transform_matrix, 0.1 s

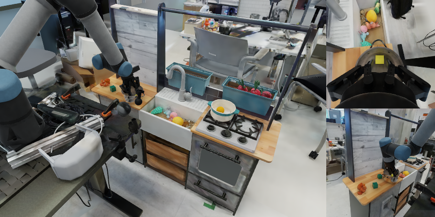R 595 -31 40, -4 -40 -91, -99 10 0, 43. Camera -203 -747 758, 66 43 -62, 54 -84 0
matrix: -0.094 -0.995 -0.043 0.595 -0.910 0.103 -0.401 -0.031 0.404 0.002 -0.915 0.040; gripper: 0.043

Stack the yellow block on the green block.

matrix: -0.094 -0.995 -0.042 0.595 -0.910 0.102 -0.402 -0.035 0.404 0.001 -0.915 0.034
